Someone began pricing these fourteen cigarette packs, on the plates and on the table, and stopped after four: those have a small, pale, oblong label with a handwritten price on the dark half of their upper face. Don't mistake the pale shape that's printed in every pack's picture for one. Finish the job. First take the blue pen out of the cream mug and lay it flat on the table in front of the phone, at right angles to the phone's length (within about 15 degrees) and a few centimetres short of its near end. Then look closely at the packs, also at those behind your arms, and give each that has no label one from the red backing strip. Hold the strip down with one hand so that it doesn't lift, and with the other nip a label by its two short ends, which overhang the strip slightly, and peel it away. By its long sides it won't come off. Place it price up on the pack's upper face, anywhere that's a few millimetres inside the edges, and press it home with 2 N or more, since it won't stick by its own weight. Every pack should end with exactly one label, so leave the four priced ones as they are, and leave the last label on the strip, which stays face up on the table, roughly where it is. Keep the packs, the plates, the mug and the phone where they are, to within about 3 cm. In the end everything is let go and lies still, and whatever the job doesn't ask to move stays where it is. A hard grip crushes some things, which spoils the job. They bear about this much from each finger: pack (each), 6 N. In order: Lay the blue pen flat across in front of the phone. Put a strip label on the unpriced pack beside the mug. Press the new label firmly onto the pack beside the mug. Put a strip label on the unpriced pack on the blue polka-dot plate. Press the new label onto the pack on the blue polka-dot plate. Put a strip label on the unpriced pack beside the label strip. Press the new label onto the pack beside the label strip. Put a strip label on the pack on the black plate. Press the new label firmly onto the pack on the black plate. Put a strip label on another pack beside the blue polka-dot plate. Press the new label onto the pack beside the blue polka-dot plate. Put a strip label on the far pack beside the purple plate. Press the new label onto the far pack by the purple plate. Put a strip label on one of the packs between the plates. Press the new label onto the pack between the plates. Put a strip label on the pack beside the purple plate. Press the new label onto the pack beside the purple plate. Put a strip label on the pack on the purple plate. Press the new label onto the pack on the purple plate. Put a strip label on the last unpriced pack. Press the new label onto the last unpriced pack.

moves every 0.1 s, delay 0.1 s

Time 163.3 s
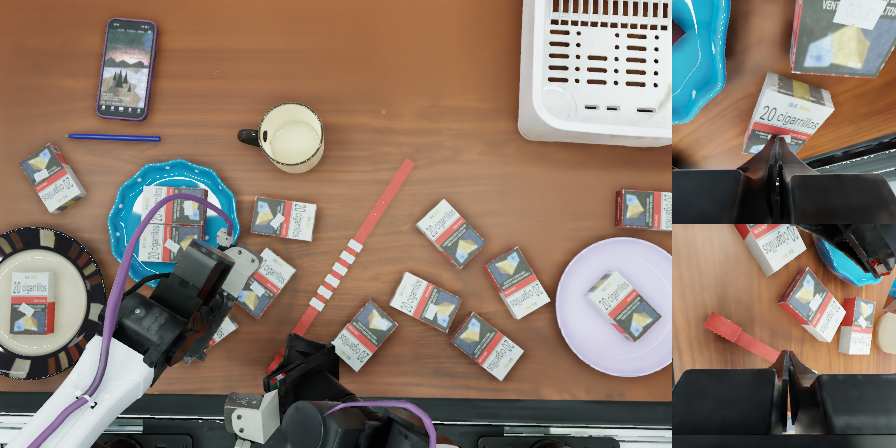C586 R476694224432563538501449586000 L443703227501600501584500446000

L499503498
L499503498
L499502498
L499502498
L499502498
L499502498
L499502498
L499502498
L499502498
L499501498
R501495503498504500535 L501491502505500497500
R503490505496508501535 L504481507510500494500
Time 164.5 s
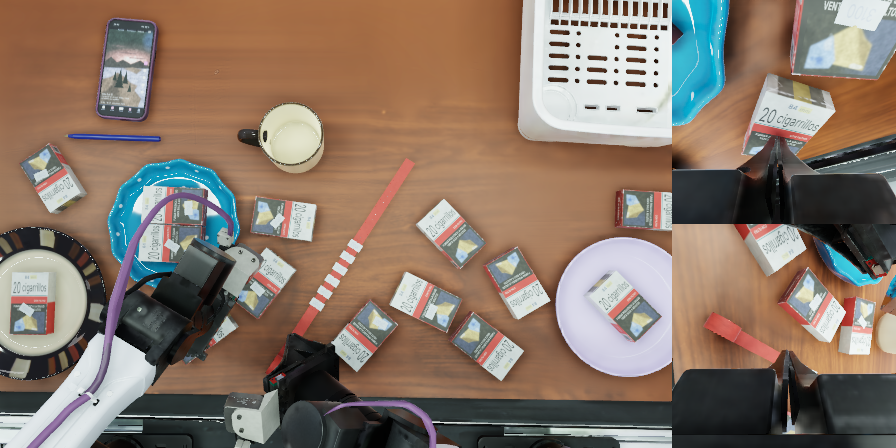C586 R476694224433563538501449586005 L443703227500600500584500446000

R505489509493515502529 L504469507511500493500
R507488512490521504500 L505459508511500494500
R510490515488525506500 L504465506508500495500
R512493517487528506500 L503474505505500497500
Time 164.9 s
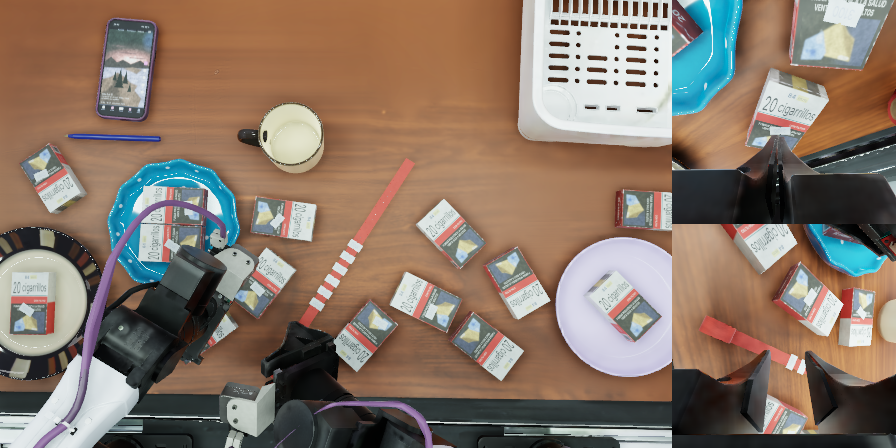C586 R477692226436565542510453588034 L444698228505600508584500446000

R514496519487529506500 L502483504503500498500
R514497518487529505500 L502487503
R514499517487529505500 L503487505503500498500
R515503517486530504500 L503487506504500498500
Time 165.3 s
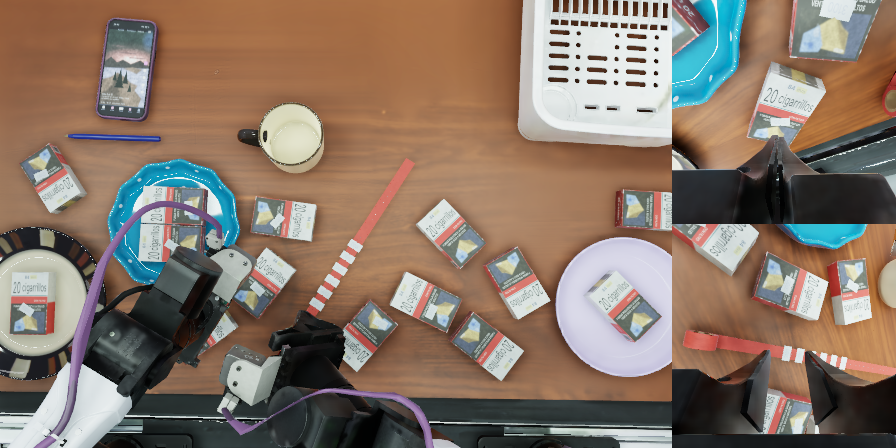C586 R480689231445567550537465586034 L444696228505600508584500446000

R515506517486530504500 L503488506504500498500
R516508516485530503500 L503490504503500498500
R517507516486530503500 L501494502
R517506515486530503500
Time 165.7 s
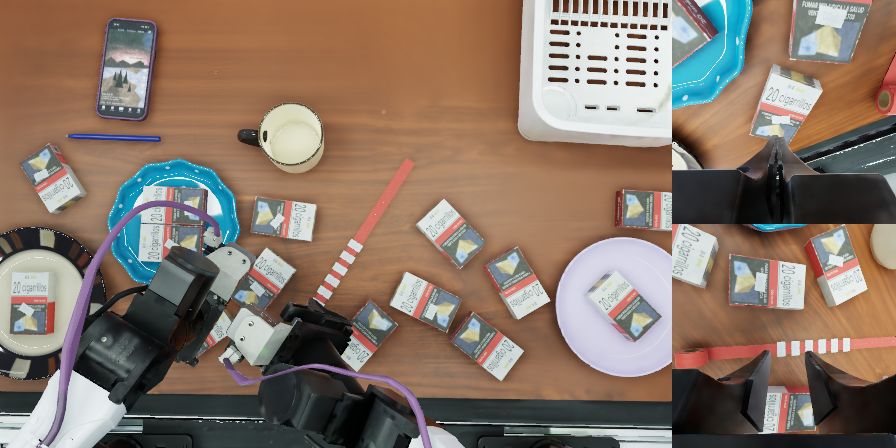C586 R482689236456571555559477577034 L445692229507599512584501446000

R517506515486530503500
R517507515486530503500
R518507515486530502500
R518507514486530502500
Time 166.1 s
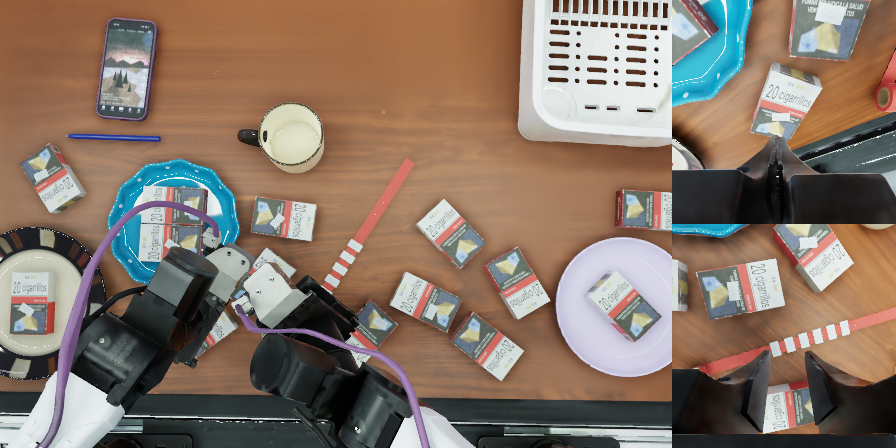C586 R485689241467576556578488562034 L444692229506599511584501446000

R518507513486529502500
R518507512486529502500
R519508512486529502500
R519508511485529502500
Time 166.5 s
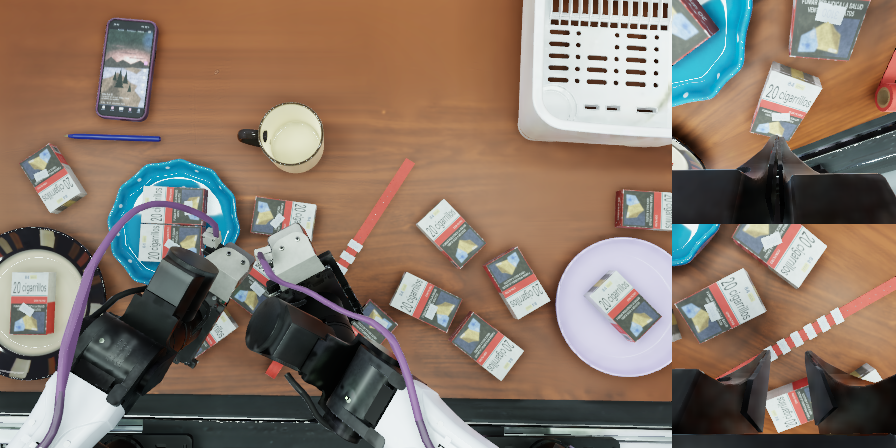C586 R488690245478581554591498540034 L444692229506599511584501446000

R518509510485529502500
R518509509485529502500
R516510507484528503500
R516510506484528503500
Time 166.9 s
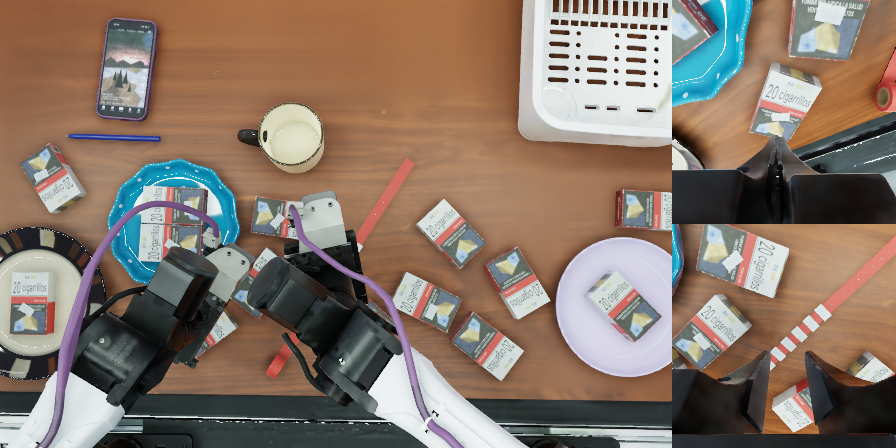C586 R491690251489586550599504515034 L445692229507599511584500446000

R516510505483528503500 L504494500501503500500
R516510505483528503500 L507487500503506501500
R516512504483528503500 L514485500506512501500
R516513504483528503500 L520483500509518502500
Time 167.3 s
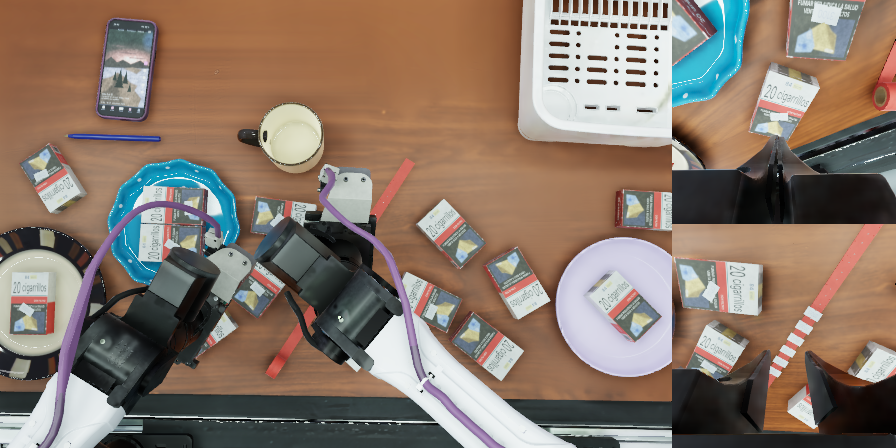C586 R494691255497591542599509489034 L447691229508599512582500443000

R516515503483528503500 L522488499511521503500
R515515503483528504500 L521491502513522504500
R514516501484525503500 L520494505515522504500
R513516500485523503500 L521495508516522503500
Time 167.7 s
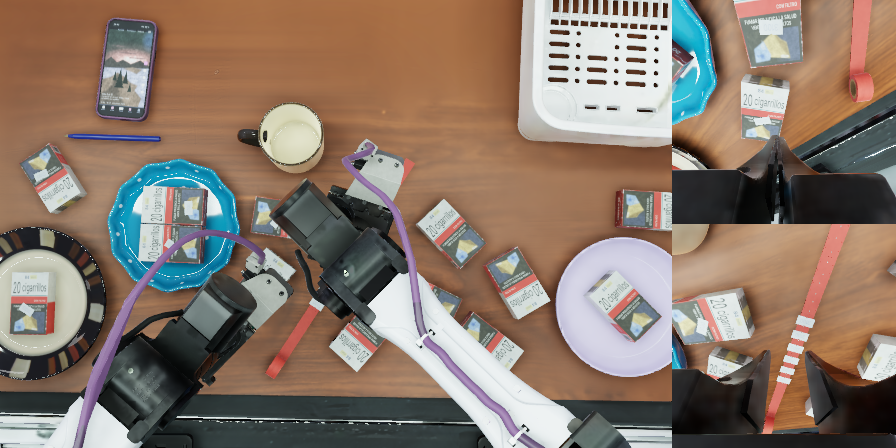C586 R498694260502595531593510464034 L454689226509598517567506426000

R510516498487518502500 L522496509517522502500
R508516496489515501500 L522498508517523502500
R506515494491510500500 L521500507517523503500
R504514493493507500500 L520502506516523504500
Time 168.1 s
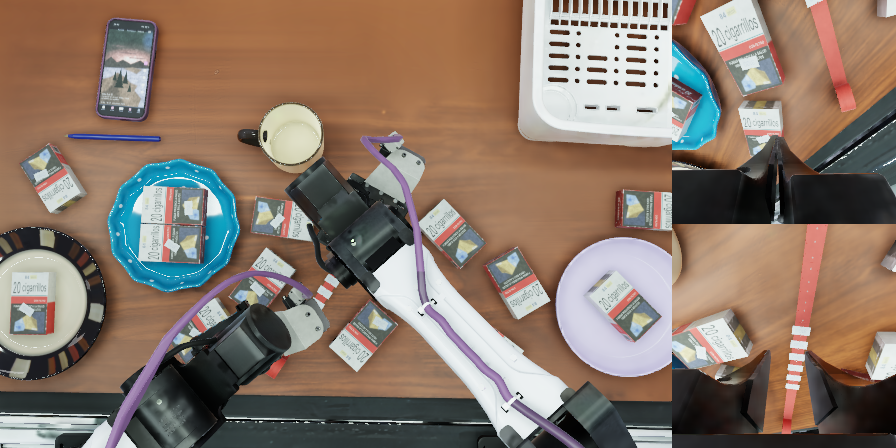C586 R499698261504597524586509450034 L463688227515595527548517414000

R504511494494504500500 L520504506516522504500
R505508494495504500500 L520504507516522504500
R505508494495503499500 L521506507516522504500
R505508495495503499500 L521507507516523504500
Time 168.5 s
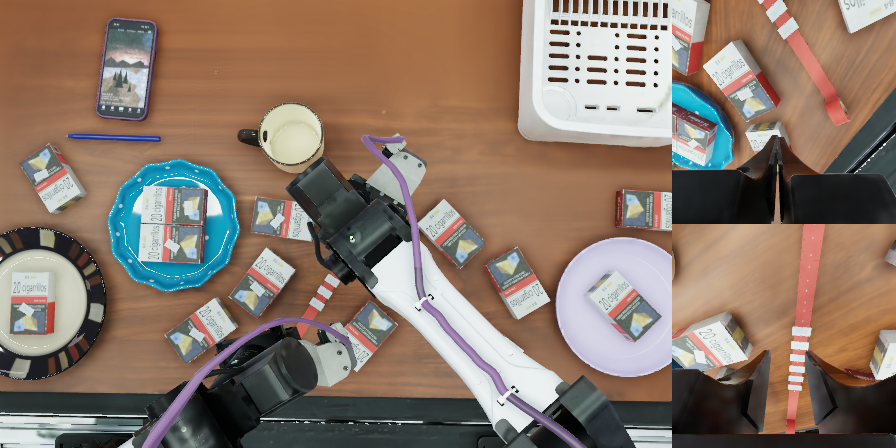C586 R499699261503597523585509449034 L470688226521592534527528408000

R506508495495503499500 L522510507516523504500
R506508495495503499500 L522512507516523504500
R505507495496502499500 L523514507517523504500
R505505494497501498500 L523514507516522504500
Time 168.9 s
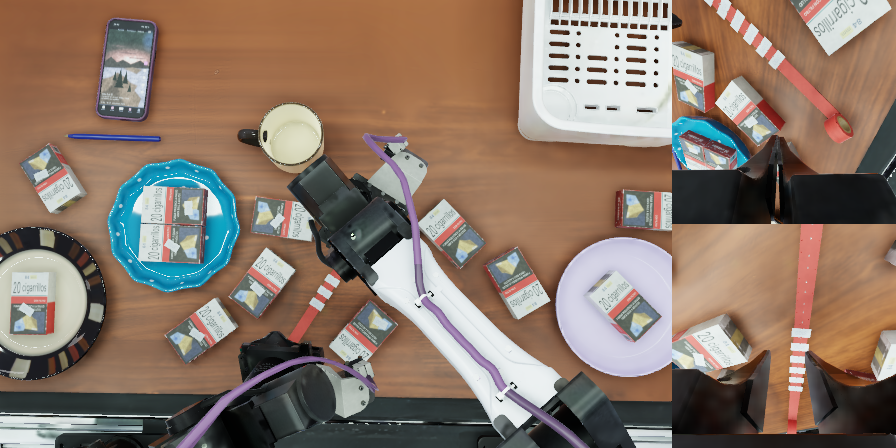C586 R499700261503598521584509447034 L477691226528588539505539408000

R503503494497500499500 L518511507514516503500
R503502495 L515510507512513502500
R502502496 L512510507511511501500
R502502498 L510511506510510501500
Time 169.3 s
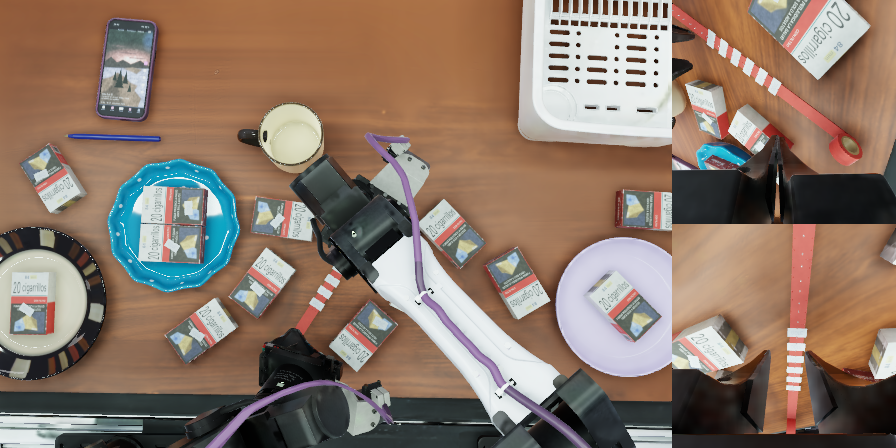C586 R500700259504598519584507447034 L482693227533585541490547412000

R502502499 L508512505508508502500
R501502499 L506512504507506501500
R501501500 L505511504506504501500
L501510503506503501500
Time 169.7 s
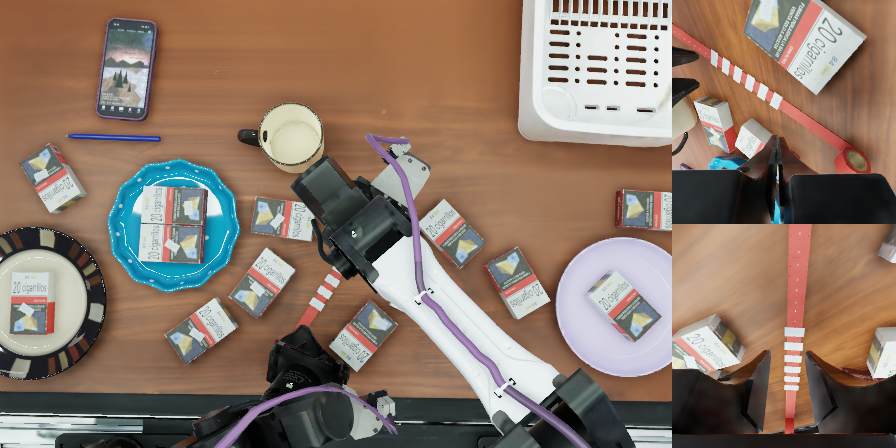C586 R500701259504598518584506447034 L485696227536583542483550415000

L500510503505501501500
L499511503504500501500
L498510503503500501500
L497508503503500501500
